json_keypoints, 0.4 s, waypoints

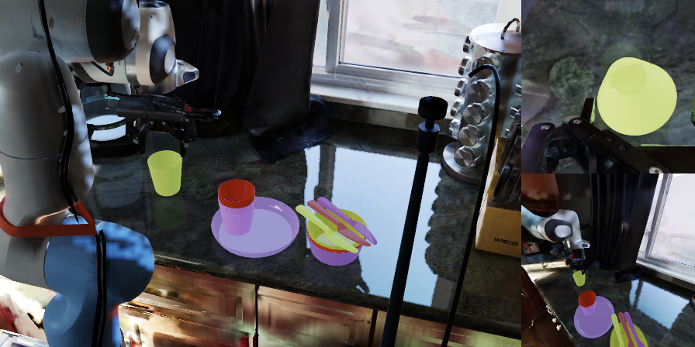R 497 96 101, -2 1 -100, -20 98 1, 88. Camera -547 -463 889, 77 25 -59, 30 -95 0
{"arm": {"points": [499.6, 95.6, 221.2, 507.9, 43.5, 100.7, 486.8, 149.3, 101.7]}}

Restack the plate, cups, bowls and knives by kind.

{"arm": {"points": [497.4, 93.8, 195.9, 508.6, 40.6, 76.0, 486.3, 146.2, 75.7]}}
